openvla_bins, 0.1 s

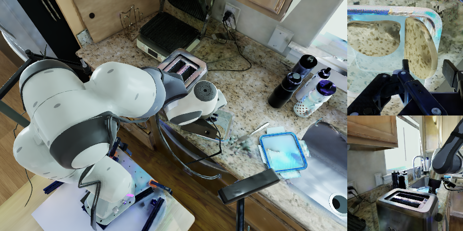R 120 13 993, 8 26 96, -94 -29 15, 50. Camera 984, -1 -45 -90

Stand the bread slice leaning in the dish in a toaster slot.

128 128 128 128 128 128 146
